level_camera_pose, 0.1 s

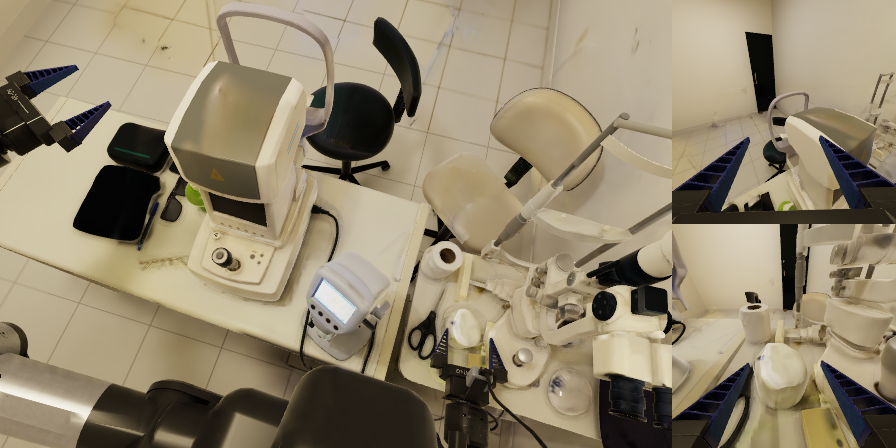R 316 956 91, 21 17 96, 98 0 -22, 103. L -406 508 443, 72 5 69, 69 -1 -72, 103. Camera 1028, 0 93 37, 100 0 0
R579739273521517596598500478103 L398627361572505569569499428103

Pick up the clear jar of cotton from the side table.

R580740280521517596598500479103 L398627361572505569569500428103
